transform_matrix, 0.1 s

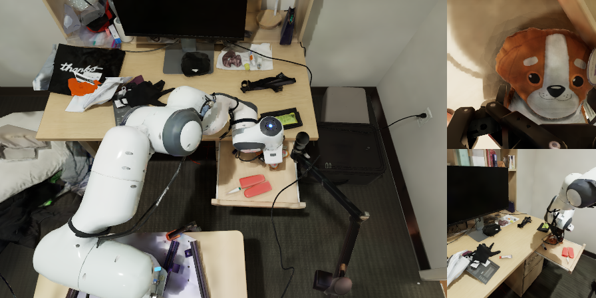R 472 -502 -45, 18 -17 -97, 70 -67 25, 88. Camera -67 -272 1080, 45 -2 -89, -4 -100 0
matrix: 0.689 0.702 0.181 0.472 0.725 -0.667 -0.173 -0.502 -0.001 0.251 -0.968 -0.045; gripper: 0.088

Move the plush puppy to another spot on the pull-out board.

gripper: 0.048
